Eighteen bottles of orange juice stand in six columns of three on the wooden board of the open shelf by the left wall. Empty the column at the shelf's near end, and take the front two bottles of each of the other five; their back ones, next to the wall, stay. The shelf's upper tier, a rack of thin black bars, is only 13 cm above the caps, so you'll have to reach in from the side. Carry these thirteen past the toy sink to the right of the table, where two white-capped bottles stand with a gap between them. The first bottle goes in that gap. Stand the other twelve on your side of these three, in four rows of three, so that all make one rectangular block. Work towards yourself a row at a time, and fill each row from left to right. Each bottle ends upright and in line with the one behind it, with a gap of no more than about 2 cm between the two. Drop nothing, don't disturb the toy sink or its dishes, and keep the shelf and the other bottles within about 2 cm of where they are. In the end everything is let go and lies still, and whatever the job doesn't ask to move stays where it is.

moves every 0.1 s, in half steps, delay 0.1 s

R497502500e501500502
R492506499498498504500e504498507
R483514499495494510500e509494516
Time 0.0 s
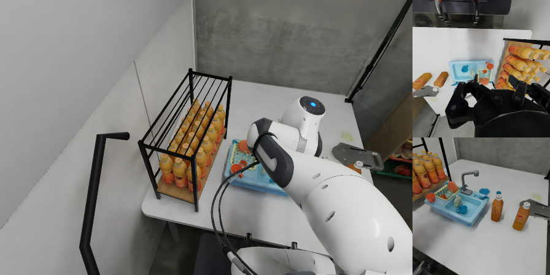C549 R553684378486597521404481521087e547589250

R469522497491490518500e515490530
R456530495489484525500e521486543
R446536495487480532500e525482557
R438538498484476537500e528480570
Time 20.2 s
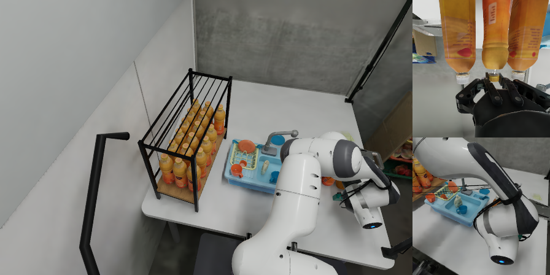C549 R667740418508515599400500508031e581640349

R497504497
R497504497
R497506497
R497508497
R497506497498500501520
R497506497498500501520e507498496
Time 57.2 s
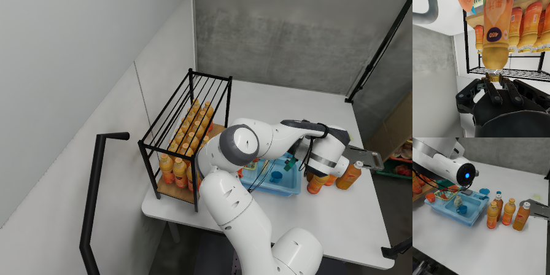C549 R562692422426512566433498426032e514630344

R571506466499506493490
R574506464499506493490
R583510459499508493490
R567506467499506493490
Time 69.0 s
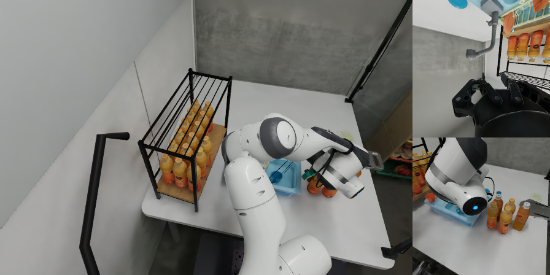C549 R588705432450513586414502449052e529625347

R171522600494436502500e375534470
R235518574495450504500e403528475
R207524553493448501500e391532464
R235524527493454501500e404532461
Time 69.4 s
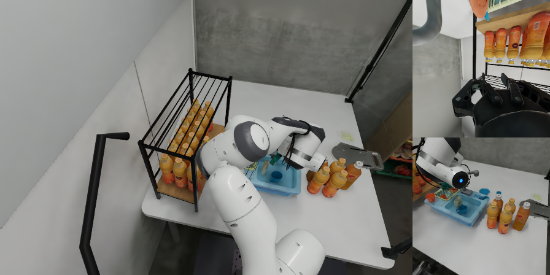C549 R542708443427515566433503426052e513628342

R289518513495464504500e429528468
R376514508495480504500e457522484
R455508509495494504500
R505502509495502507500
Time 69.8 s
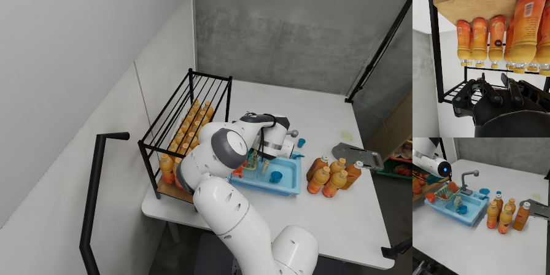C549 R513710444416517552448503415052e503631337

R522498510496504508500
R519496510496504508500
R512496508496504508500
R505496506498502507500
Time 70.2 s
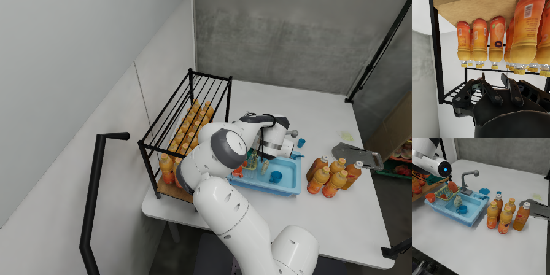C549 R516710445417517553446501416052e503631338

hold
R496500501
R496500498
hold
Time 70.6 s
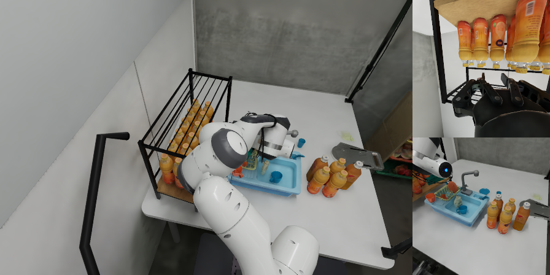C549 R516710445417516554446500416052e503632338

hold
hold
hold
hold
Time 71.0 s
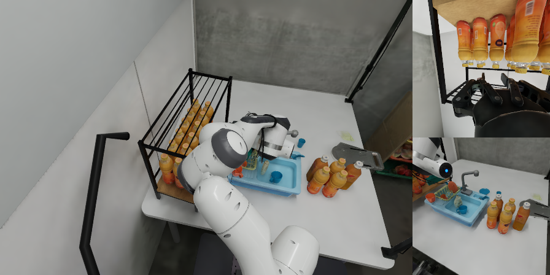C549 R516710445417515553446500416052e503633339

hold
R482504523500498500500
R465510548500494500500
R454514563500492500500
R447522576500492497500
R445526583499494496500
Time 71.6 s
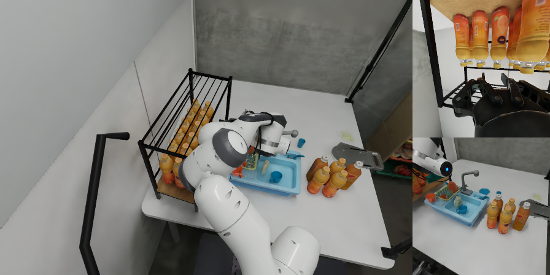C549 R510709451414513550449500414052e504635340

R446526585498494494500
R443526585496494495500
R445524581496494495500
R455522567496496495500
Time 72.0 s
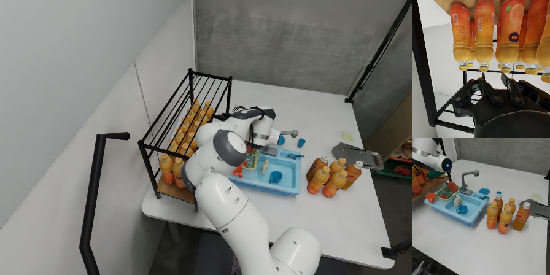C549 R501711462412513547453500412052e505640344

R461520556
R465518548
R476516536
R478514529499500496500
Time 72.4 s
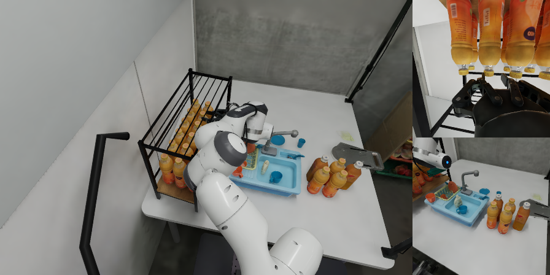C549 R495712469411513545455500411052e506644346

R482514525
R485512523
R487514519
R489512515
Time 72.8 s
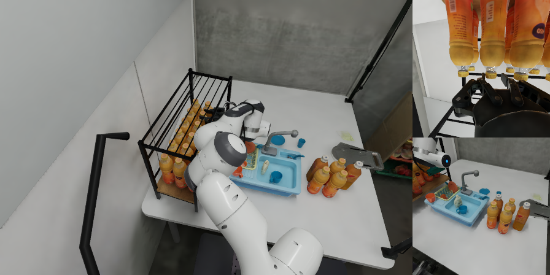C549 R493712471411513544456500410052e506646346

R493512511e504496502
R496512511e504494502
R499512508
R500510506
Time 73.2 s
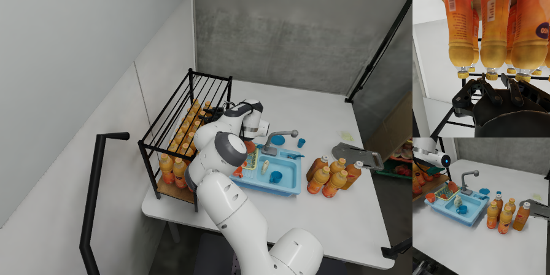C549 R492713471411513544455500410052e506646347

R498508504
R497506503499502496460
R497504500499500496460
R497500497499500498460
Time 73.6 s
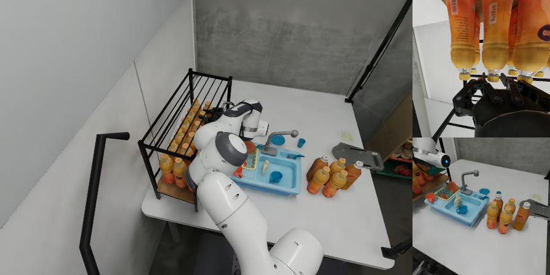C549 R492714472412515545455500411039e507646347

R499496498500500500460
R500496497500500500466
R500496497500500500466
R500496497501500502467
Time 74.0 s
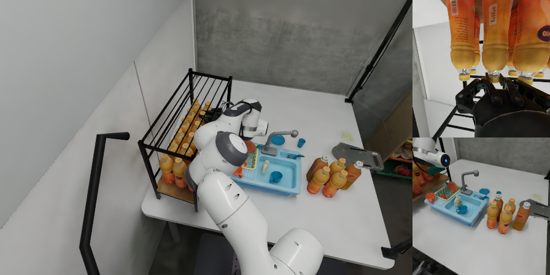C549 R492714472412516545455500411033e507646347

R500496497
R500496497
R500496497
R500496497
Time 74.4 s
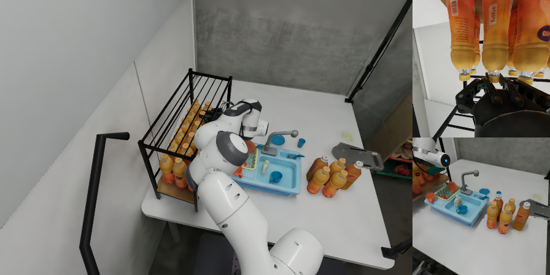C549 R492714472412515545455500411033e507646347

R500496497
R499496498
R500480497
R503464497
R503466497
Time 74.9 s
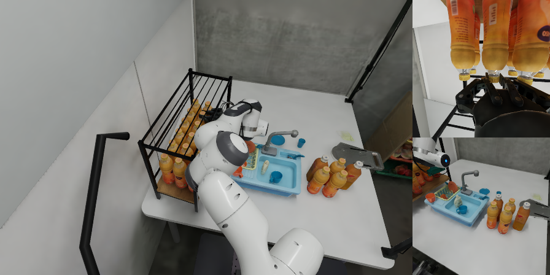C549 R492714472412516545455500411033e507645347

R503466497
R502468499
R500472500
R500474500
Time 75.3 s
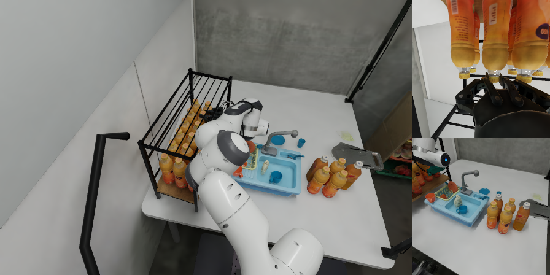C549 R493713472412516545454500411033e507644346

R497474500
R499476498
R499482498
R499490498
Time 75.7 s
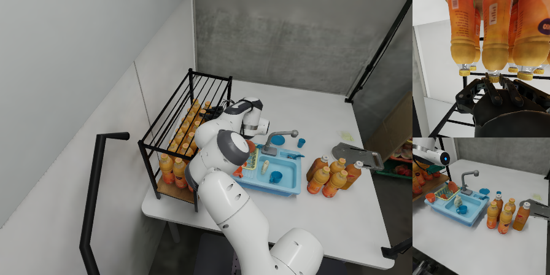C549 R492710472412515545454501411033e507643346

hold
hold
hold
hold
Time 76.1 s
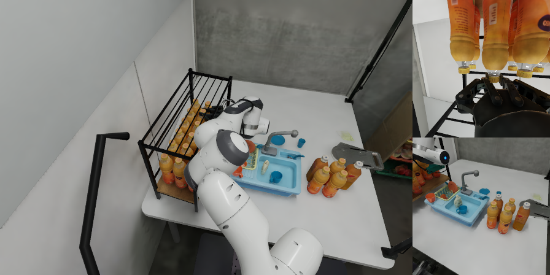C549 R492709471412515545455501411033e507643346

hold
hold
hold
R531480487
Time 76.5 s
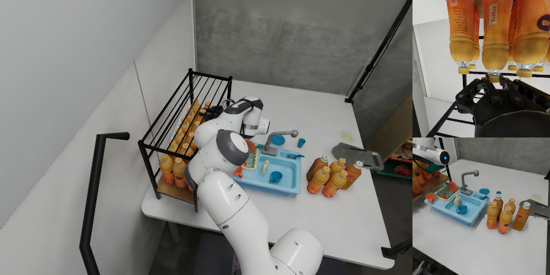C549 R493709471412515545455500411033e507642345

R562460471500502500490
R583448462499504498490
R589444454499508498490
R582442452500508500490
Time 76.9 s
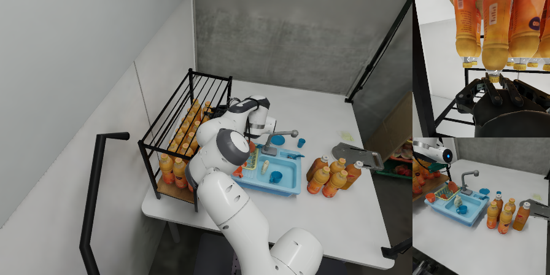C549 R505703468413516546453500412033e508639345

R552454459500506503490
R548458457500506503490
R549462456501506502490
R561458451502506499490
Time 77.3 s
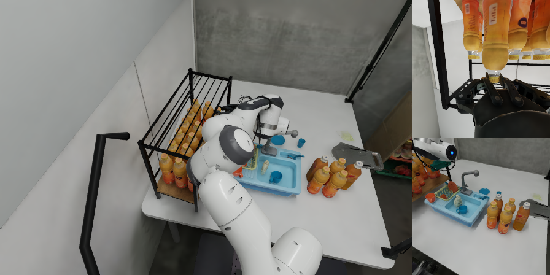C549 R513698463414515549451499413033e509634343

R549464462
R555464459503506500490
R560466457504506499490
R568468450504508499490
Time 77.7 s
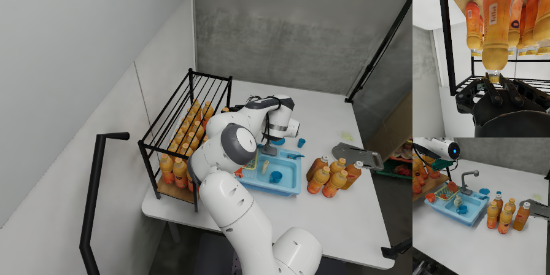C549 R522695458416516551448497415033e510630342

R553472460506506498490
R555474459507506499490
R556476455507506499490
R568476450507508499490
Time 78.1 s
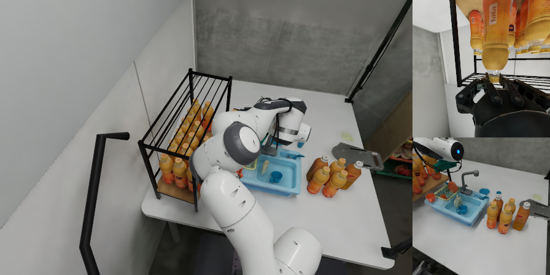C549 R532693452418516555444497417033e511627341

R554478462507506499490
R557478459507506499490
R562480458507506499490
R572480452507508499490
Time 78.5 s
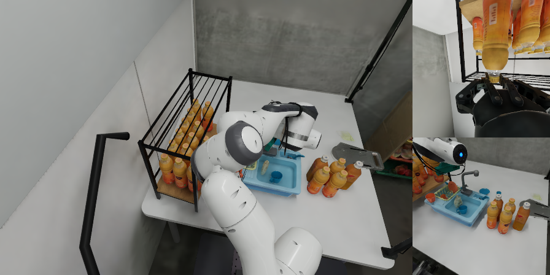C549 R541693445420517558441497420032e512625341

R561480464507506499490
R566480460507508499490
R567482459509508498490
R575484452509508498490
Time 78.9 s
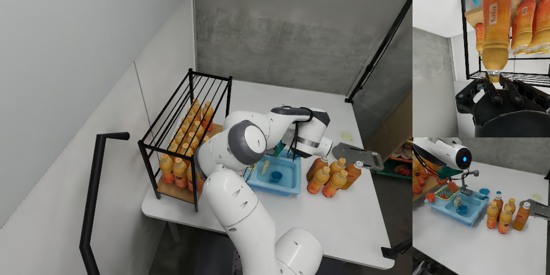C549 R551693438424517562436497423032e515624341

R560482462510506499490
R563482463510508499490
R566484460509508498490
R573486454509510498490
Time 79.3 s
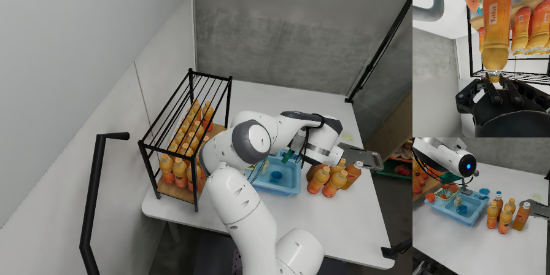C549 R560694432427517566432497426032e518623342

R560482462509508498490
R563484460509508498490
R566486457509508498490
R575488452509510498490
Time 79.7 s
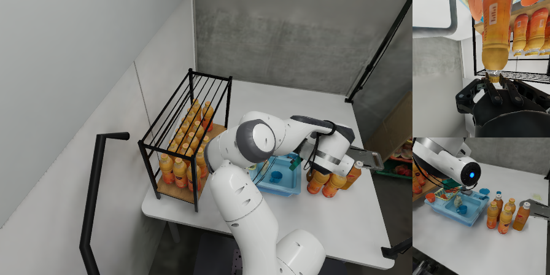C549 R569695425431517570428497430032e521623343

R563486463509508498490
R566488460507510496490
R567492459507510496490
R575494452507512496490
